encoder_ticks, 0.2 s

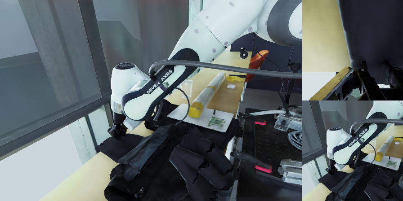R joints 21 70 -7 -61 1 147 17, 791 230 27, 28 1 -96, -2 100 0, 31. Camera 341 578 444, 54 -73 -41, -82 -56 -9
2290,2844,1973,1348,2065,3723,2246,31

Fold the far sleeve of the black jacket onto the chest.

2294,2817,1965,1319,2065,3729,2255,0
